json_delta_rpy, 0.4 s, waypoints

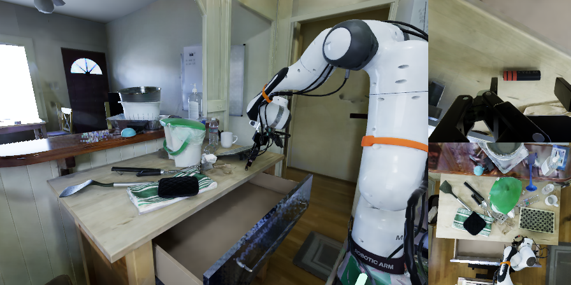R 536 -203 39, 32 17 -93, -50 87 -1, 69. Camera -3 635 403, 66 -71 -26, -73 -68 0

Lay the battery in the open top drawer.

{"arm": {"position": {"x": 12.4, "y": 4.0, "z": -24.0}, "rotation": {"roll": 0.4, "pitch": 1.0, "yaw": 1.5}}}
